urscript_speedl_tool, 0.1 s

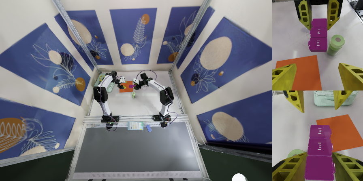R -38 787 518, -78 63 7, 11 4 99, 40. L -143 773 530, 80 60 -4, -8 3 -100, 69. Camera 942, -2 86 50, 100 2 0

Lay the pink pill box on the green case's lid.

speedl(in_tool([-0.003, -0.004, -0.002, 0.02, 0.01, 0.02]), a=5) # right
rq_move(255) # right
speedl(in_tool([0.027, 0.001, 0.038, 0.00, 0.00, 0.00]), a=5) # left
rq_move(62) # left
